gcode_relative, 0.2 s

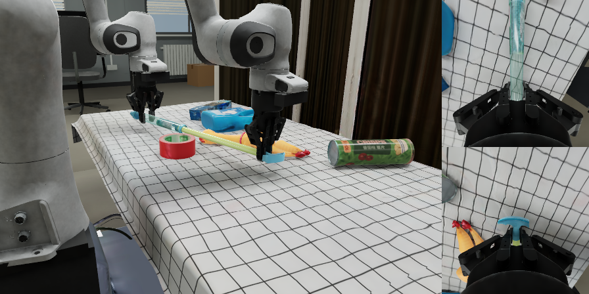R 489 -182 57, -1 1 -100, -96 -30 1, 15. L 337 299 57, 0 0 -100, -95 -30 0, 26. Camera 25 -843 337, 44 84 -32, 89 -46 1

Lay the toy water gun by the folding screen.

T1 G91 G1 X0.1 Y0.8 Z-9.4 A0.0 B0.0 C0.0 S0.2
T2 G91 G1 X-0.1 Y-0.9 Z-8.9 A0.0 B0.0 C0.0 S0.2
